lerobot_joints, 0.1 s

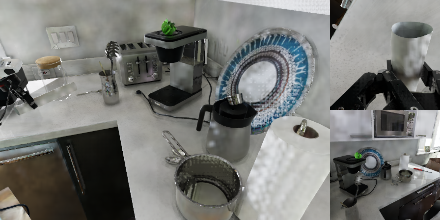R joints 4 -9 50 -138 -16 144 60, 351 404 87, 34 2 -94, -8 100 -1, 43. Camera 135 -562 539, 64 56 -53, 65 -76 -2
{"j1.pos": 3.5, "j2.pos": -9.1, "j3.pos": 49.6, "j4.pos": -137.7, "j5.pos": -16.0, "j6.pos": 144.4, "j7.pos": 60.4, "grip.pos": 49}

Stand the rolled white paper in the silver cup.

{"j1.pos": 3.5, "j2.pos": -9.1, "j3.pos": 49.6, "j4.pos": -137.8, "j5.pos": -16.0, "j6.pos": 144.4, "j7.pos": 60.4, "grip.pos": 48}
